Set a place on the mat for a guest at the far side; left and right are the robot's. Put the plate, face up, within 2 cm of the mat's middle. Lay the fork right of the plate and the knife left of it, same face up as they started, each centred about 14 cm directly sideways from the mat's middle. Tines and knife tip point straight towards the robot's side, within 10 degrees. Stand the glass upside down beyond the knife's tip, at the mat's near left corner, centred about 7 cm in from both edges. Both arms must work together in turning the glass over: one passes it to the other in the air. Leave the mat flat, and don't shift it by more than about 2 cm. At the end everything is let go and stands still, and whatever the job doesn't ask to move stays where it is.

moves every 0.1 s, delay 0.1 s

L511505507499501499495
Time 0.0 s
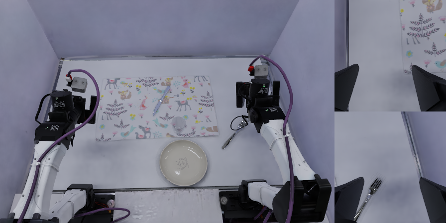C558 R591682379535551578593469478090 L419680363488558580597523497090

L522511514498503499495
L533516521497504498488
L535515526498503497491
L534513529499501497494
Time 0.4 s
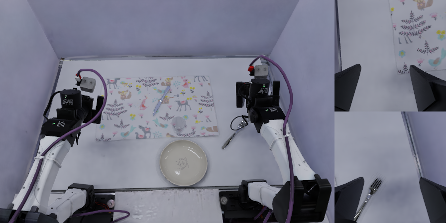C558 R591682379535551578593469478090 L427685366494563578597522490080

L522502523503499497500
L523496524505499497492
L526493528506500496492
L534497532505501496494
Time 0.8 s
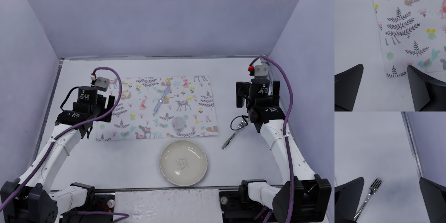C558 R591682379535551578593469478090 L434692370496568573597520486075

L527495528505500496500
L527494528505500496491
L529492530505500496491
L536494535505502495494
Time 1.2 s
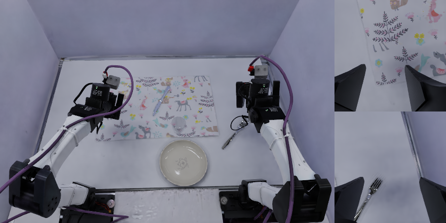C558 R591682379535551578593469478090 L443697376500570571597518482064

L529495528505501496500
L528497527504501496492
L532495528504501495492
L539496534504502494494
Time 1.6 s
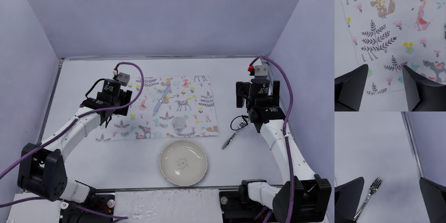C558 R591682379535551578593469478090 L452701382504572569596516478057

L532496528504502495500
L532498526503502495492
L534497527503503494492
L543498532503504494494
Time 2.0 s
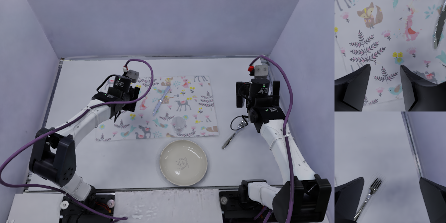C558 R591682379535551578593469478090 L460705388506574567596514475049

L535498526503503494500
L535501524502503494495
L536500525502503494495
L543500531502504494500
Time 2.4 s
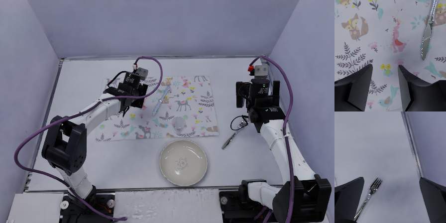C558 R591682379535551578593469478090 L468709393510575565595512472045

L536499525502504494500
L536502522501504494500
L536502523500504494500
L543501529500504494500
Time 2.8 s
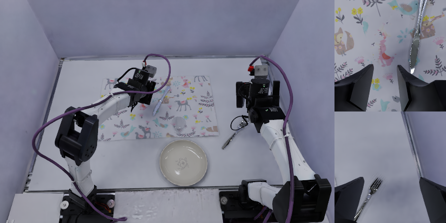C558 R591682379535551578593469478090 L477713401515576564594508468042

L536502521500504495500
L531507513498504496500
L526506510498503497500
L527502515499503496500
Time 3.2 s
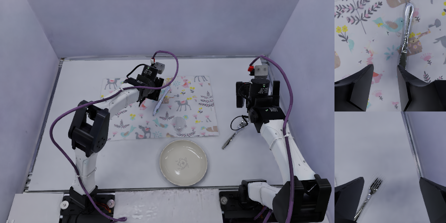C558 R591682379535551578593469478090 L486717407519576562593505465042

L527503513499503496500
L523503509499503497500
L518500505499502497500
L515499504
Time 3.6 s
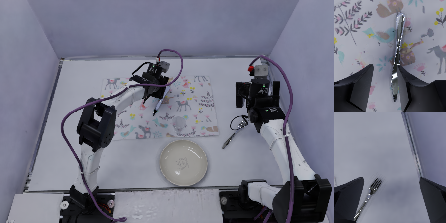C558 R591682379535551578593469478090 L492720411522577560593503463042

L514499504
L514500505
L514502505
L514502505
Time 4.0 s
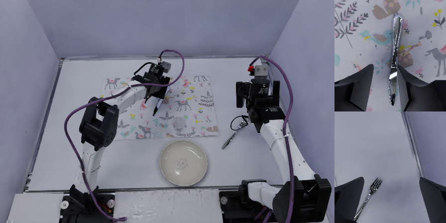C558 R591682379535551578593469478090 L493722412522578559593503462042

L514500506501501497500
L513495507502501497500
L512492507502501497500
L511491505502501497500
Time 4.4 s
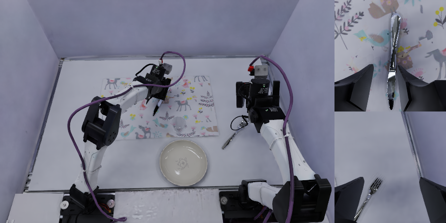C558 R591682379535551578593469478090 L494724412522578558592503462042

L511491504502501497500
L509493503502501497500
L509493503502501498500
L508494503
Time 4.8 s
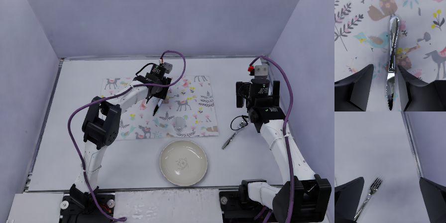C558 R591682379535551578593469478090 L495724413523578558592502461042

L507495503
L504498501
hold
hold
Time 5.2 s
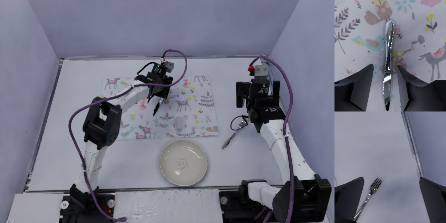C558 R591682379535551578593469478090 L497722413524577559592501461042

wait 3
L500503500
L499506499
L499508498500501500500
L499512496
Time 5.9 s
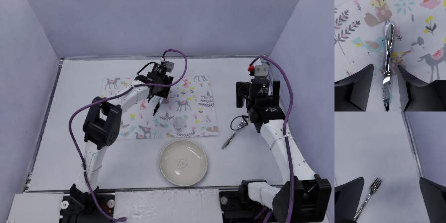C558 R591682379535551578593469478090 L498722414525576560592501461042

L498516493
L498517492498502501500
L498517492
L498516492
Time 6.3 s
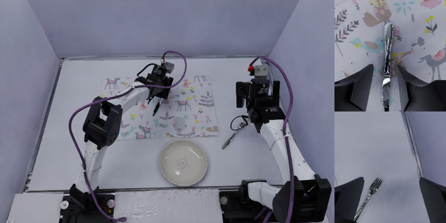C558 R591682379535551578593469478090 L498724413526575560592500460042

L498515493
L498515494
L499515494
L499516494
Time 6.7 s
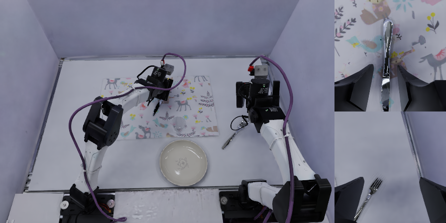C558 R591682379535551578593469478090 L498726413526575560592500460042

L498519493498502502500
L498520493498502502500
L497516494498502502500
L498516494
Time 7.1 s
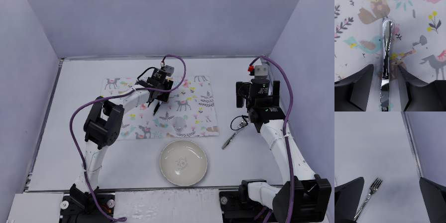C558 R591682379535551578593469478090 L498729413527575560592500460042

L498516494
L497517494
L497520493
L497517493
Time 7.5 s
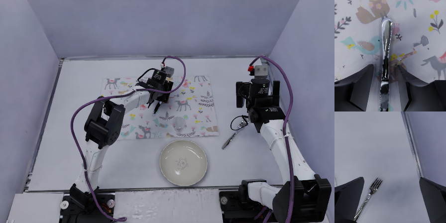C558 R591682379535551578593469478090 L498730413527575561592500460042

L496518493498502502500
L496521492497502502500
L495524491497501503500
L495527490496501503500
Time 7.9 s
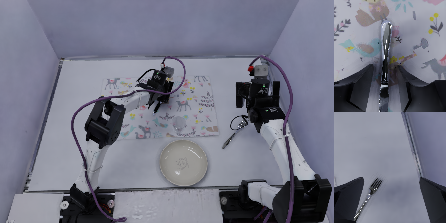C558 R591682379535551578593469478090 L499731414528573562592499460042

L494527489495501504500
L500500500500500500500
L500500500
hold
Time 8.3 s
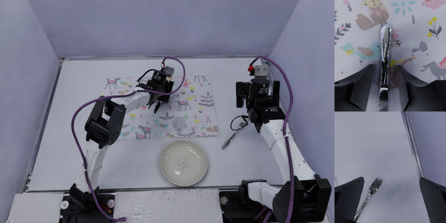C558 R591682379535551578593469478090 L499731415529572564592499460042

hold
L499503498499500501482
L499505498499500501482
L499505498499500501464
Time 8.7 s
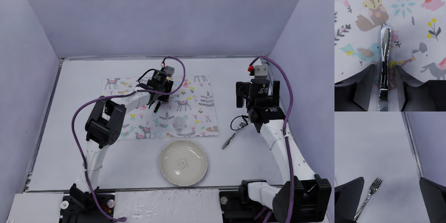C558 R591682379535551578593469478090 L500730416529571564592499460030

L499505498499500501476
L499505498499500501486
L499505498499500500491
L499504498499500500491
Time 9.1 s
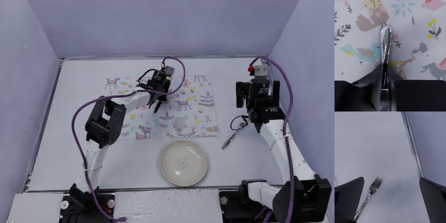C558 R591682379535551578593469478090 L500730416529571564592499460010

L499505498499500500491
L499494498
L499484498
L499471498
L499460498
L500461499
L500464501
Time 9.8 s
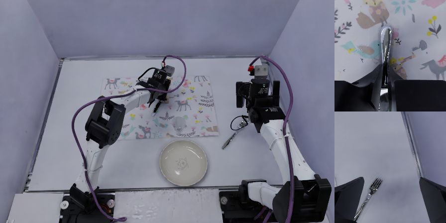C558 R591682379535551578593469478090 L499729415527574562592500460010

L500469500503500498491
L501469502504500498491
L502467504505500497491
L503467504506500497491
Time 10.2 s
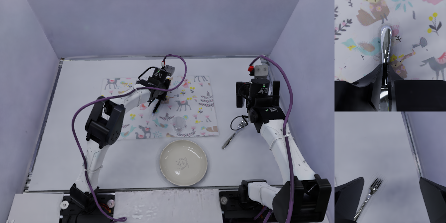C558 R591682379535551578593469478090 L499729414526576560592500460010

L503467505506500497491
L503470505505500497491
L502480504504500498491
L501494501
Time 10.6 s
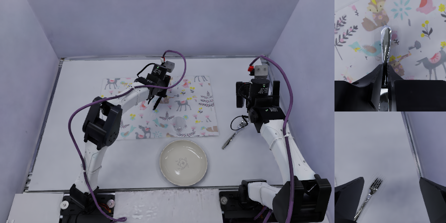C558 R591682379535551578593469478090 L499721415528572563592499460010

L499507498
L499512498
L499512498
L499512498
L499511498
L499511498
L499511498
L499511498
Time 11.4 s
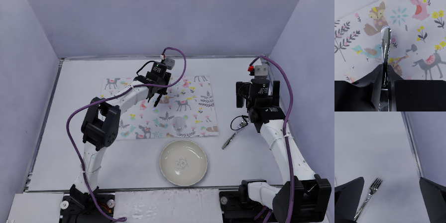C558 R591682379535551578593469478090 L500718415529571564591499460010

L499510499
L499508500
L500506500
L500504500
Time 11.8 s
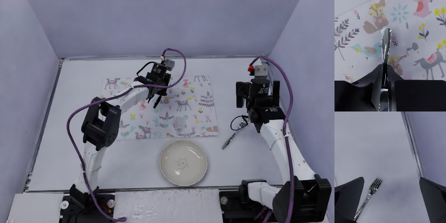C558 R591682379535551578593469478090 L499720415529572564592499460010

hold
hold
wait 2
L488499499500496499491
L475500497500492499491
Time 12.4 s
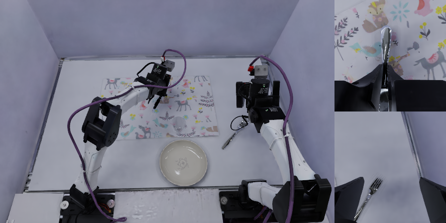C558 R591682379535551578593469478090 L499721415529572563592499460010

L461499495500488500491
L452486498503484499491
L450468506507482497491
L445464508508480497491
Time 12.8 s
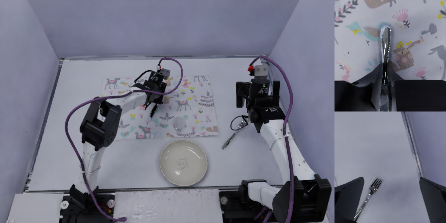C558 R591682379535551578593469478090 L492730409523577560594499465010

L446466508508479497491
L449471505507480498491
L449475503506480498491
L447476503506480498491
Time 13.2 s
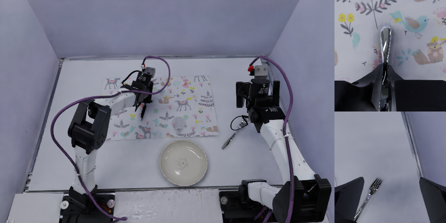C558 R591682379535551578593469478090 L479727409514576564598500479010

L448476503506481499491
L453480504507482499491
L460483504507484499491
L467487504506487499491
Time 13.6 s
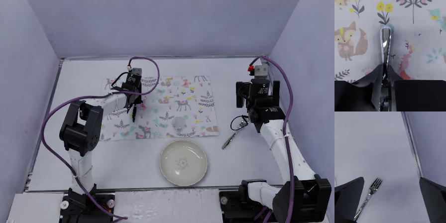C558 R591682379535551578593469478090 L464728407503576565600500496010

L476484505506490499491
L482485507506492499491
L487486508507494499491
L488489507506494499491
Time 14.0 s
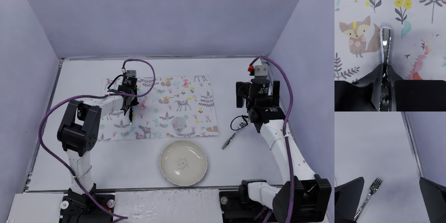C558 R591682379535551578593469478090 L460730406499575566600500501010

L488491506506495499491
L487492506505495500491
L487495505504495500491
L487498503502495500491
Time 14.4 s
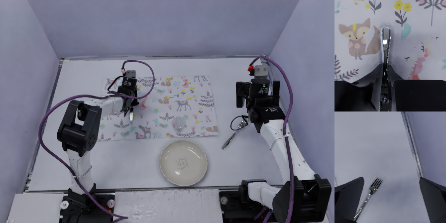C558 R591682379535551578593469478090 L460731407500573568600499502010

L487500503502495501491
L487500502501495501491
L487500502501495501491
L487500501500495501491
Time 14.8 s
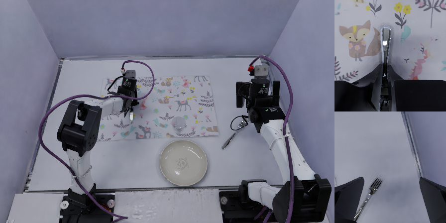C558 R591682379535551578593469478090 L460731408500572569600498502010

L487500501500495501491
L487500501500495501491
L487500501500495501491
L488500500500496501491
L490500500500497501491
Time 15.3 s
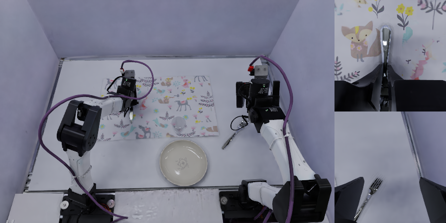C558 R591682379535551578593469478090 L459730408499572570600498504010

L494500499
L497500498
L498500498
L499500497
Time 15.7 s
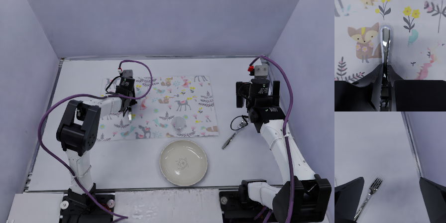C558 R591682379535551578593469478090 L457731409497571570600498506010

L500500498
L500500498
L500500498
L500500498
L500500498
L500500498
L500500498
L500500498
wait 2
L500500499499500500519
L500500499499500500519
L500500499499500500517
hold
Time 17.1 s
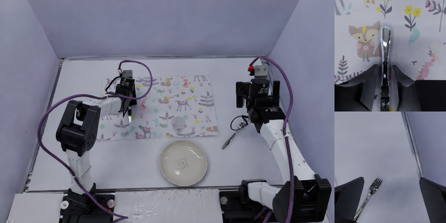C558 R591683379535551578593469478090 L457731408496572570600499507027

hold
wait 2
R498503499498495499500 L501490501
R497507497496491499500 L501480501
R494512495493483498495 L501469502
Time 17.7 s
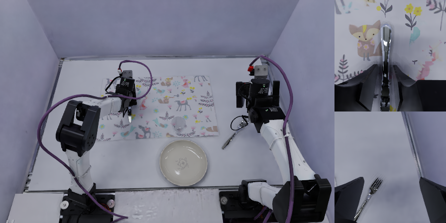C558 R591683379534551579593469480090 L456731407496573568600499507028

R493517493491478498495 L502459505
R491517491490474497493 L507454504504501497500
R488517491490471497500 L510455501505501495500
R486516492491472497494 L516463488502502491500
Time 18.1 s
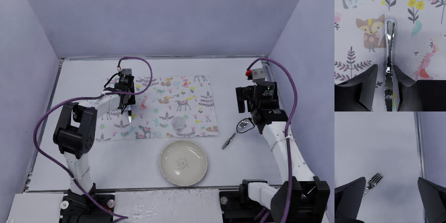C558 R590687377522558579594467498083 L455725404494576564600502507028

R486515492491473497500 L523471477499502488500
R486514492492476498500 L527477472497503486500
R488513493493477498500 L529484465494503485507
R489513493493478498500 L533489460493504485507
